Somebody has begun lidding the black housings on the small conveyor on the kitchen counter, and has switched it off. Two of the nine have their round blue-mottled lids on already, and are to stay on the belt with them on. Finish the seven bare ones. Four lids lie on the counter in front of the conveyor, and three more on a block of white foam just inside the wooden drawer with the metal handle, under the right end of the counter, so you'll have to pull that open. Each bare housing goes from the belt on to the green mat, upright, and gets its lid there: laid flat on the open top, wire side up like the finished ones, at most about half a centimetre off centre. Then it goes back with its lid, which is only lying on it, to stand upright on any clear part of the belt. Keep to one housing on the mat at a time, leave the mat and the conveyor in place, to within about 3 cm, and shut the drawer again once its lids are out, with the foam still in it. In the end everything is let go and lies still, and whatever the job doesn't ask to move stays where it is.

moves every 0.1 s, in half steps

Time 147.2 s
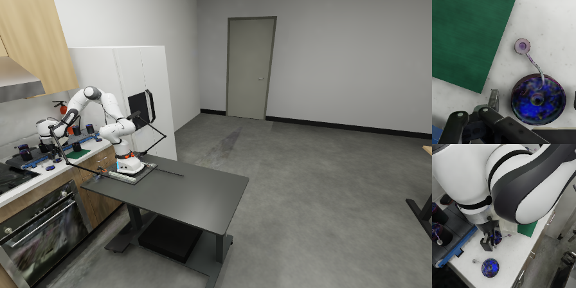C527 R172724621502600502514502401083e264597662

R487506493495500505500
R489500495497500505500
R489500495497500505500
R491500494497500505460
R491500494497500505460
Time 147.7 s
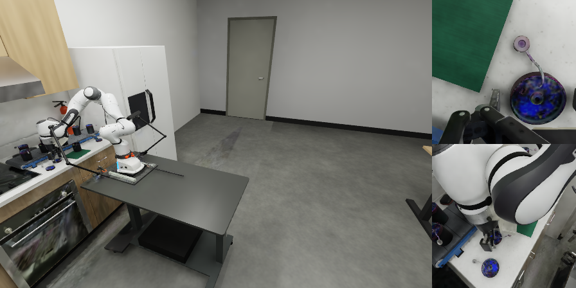C527 R171724620501600501513501401076e264598662

R495500497497500503460
R499502498498500501460
R501502498498500501460
R501502498498500501460
R506474508498502501460
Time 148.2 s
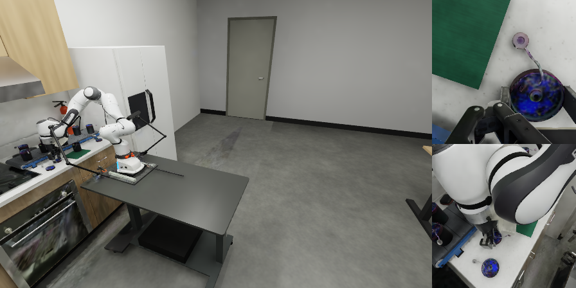C527 R170724620500600501513501401060e265597662

R510448517498506501490
R529416555498518499490e578452504
R551392590500530500490e611432496
R568382619503538497490
R579384631508540492490
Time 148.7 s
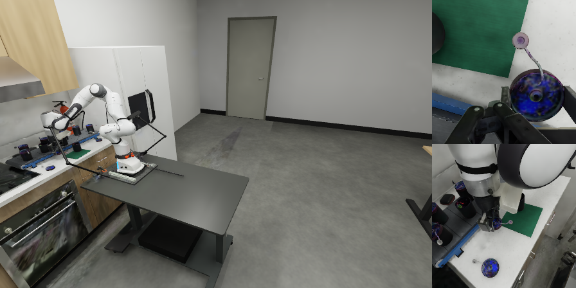C527 R171708632495600497497496400060e277592665

R584410636509542490490
R585434638509544488490
R586474630507542487490
R582502621503540488490
R570524587501530488490
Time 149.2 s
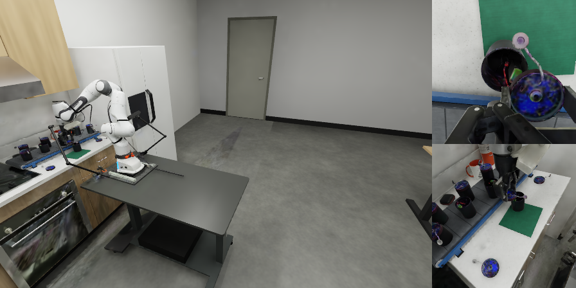C527 R180699658496600501472500404060e292584662

R554534556498524491490
R536528522498514493490
R524516502499508496490
R517506492501504496490
R515502491
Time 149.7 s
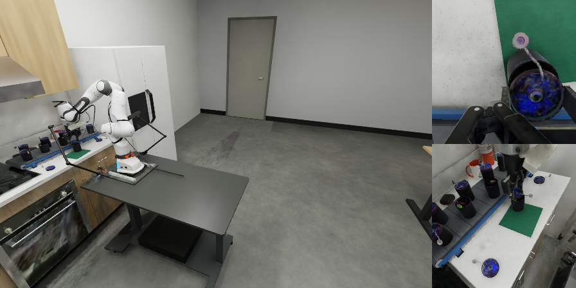C527 R185703665498600500463499407060e294584663

R514502493
R514500493
R512500495
R509498496
R507498498
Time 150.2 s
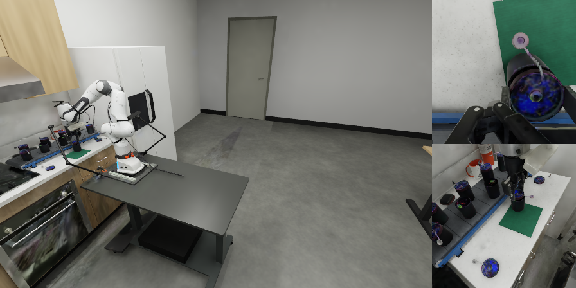C527 R186703665499600500463500407060e294584662

R504498499
hold
hold
hold
hold
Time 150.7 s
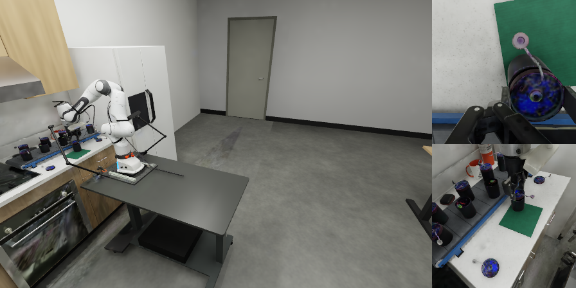C527 R186703665500600501462501407060e293583660

hold
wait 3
R501506498
R500514500
R500514500
R499512502
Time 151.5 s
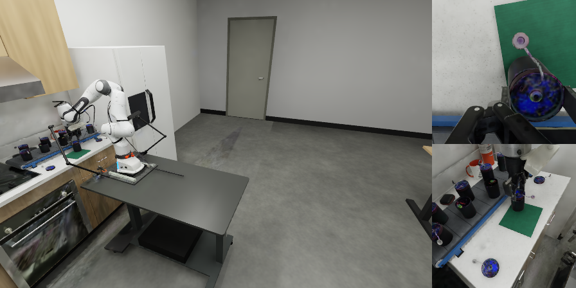C527 R187704665500600501462501407060e294583660

R496510501
R495508503
R493506502
R493506502
R493506502
R492504500
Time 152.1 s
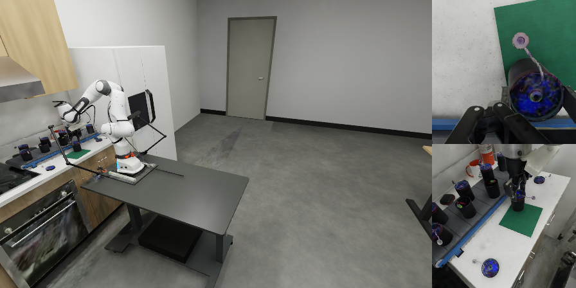C527 R187705665501600500462500408060e293583661

R491502502
R493498504
R493498502
R495498503
R497498503
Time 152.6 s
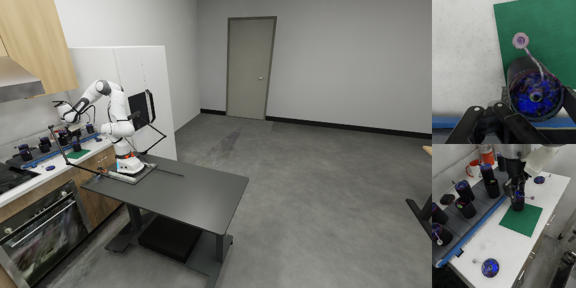C527 R187705664500600501463500407060e293584661

hold
hold
hold
hold
hold
R502500499501500498517
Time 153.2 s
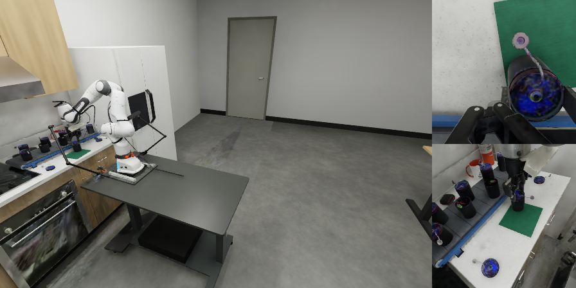C527 R186705665499600500463500407060e293584662

R502500499501500498517
R500510500507500514517
R498518501511502528512
R501530502516502540500
R514536504522502543500
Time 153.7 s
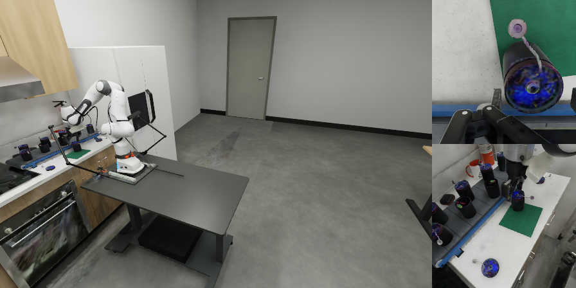C527 R182706665484599504464497407077e294583660

R522534504521504537500
R526530505519504530500
R525520509516504517500
R518510509513504507500
R513502507510504503500
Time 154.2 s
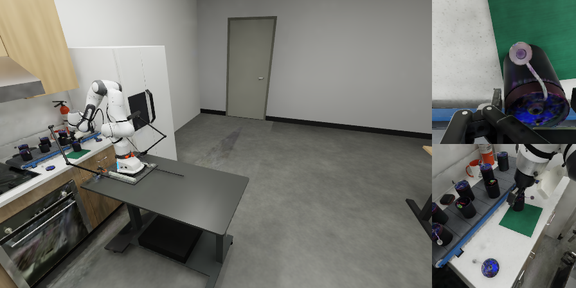C527 R184710664469594511464498407077e293580652

R511500507506504502500
R511500507504504501460
R513502506504504501460
R511504505502502501460
R510504503502502501460
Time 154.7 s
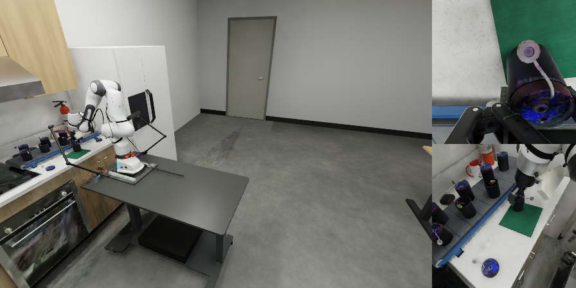C527 R184710665468594513463500407062e292579649

R508504502502502499460
R508504502501500498460
R506496502501500498460
R506488502
R505474505
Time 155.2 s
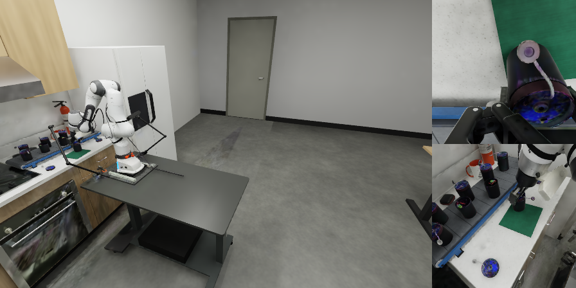C527 R185709665468594514462500408062e293578647

R502462509
R499446520499498498490
R496434530496498499490
R490408560490496499490
R483382587484494500490
